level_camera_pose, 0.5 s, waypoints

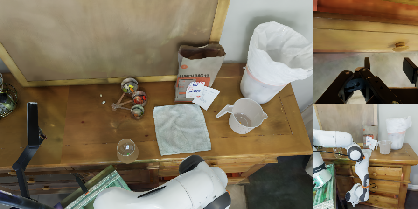R 180 1610 233, 26 80 54, 96 -29 -3, 54. Camera 1871, 0 89 45, 100 0 0
R545903308526580554596471497054

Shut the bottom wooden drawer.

R544903319526580554596471497054
